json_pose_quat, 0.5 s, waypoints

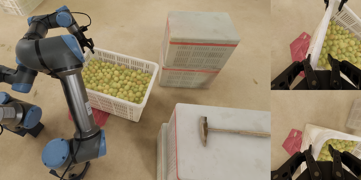R 579 170 280, 0 -47 -88, 52 -76 40, 56. L 359 113 285, 50 -10 -86, 52 -76 39, 57. Camera 42 -585 1073, 48 32 -82, 56 -83 0
{"right": {"position": [0.579, 0.170, 0.280], "rotation": [0.232, 0.935, 0.260, -0.066], "gripper": 0.056}, "left": {"position": [0.359, 0.113, 0.285], "rotation": [0.133, 0.910, 0.321, 0.226], "gripper": 0.057}}

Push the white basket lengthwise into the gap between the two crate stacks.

{"right": {"position": [0.578, 0.173, 0.279], "rotation": [0.233, 0.935, 0.260, -0.066]}, "left": {"position": [0.356, 0.119, 0.286], "rotation": [0.137, 0.909, 0.319, 0.230], "gripper": 0.056}}
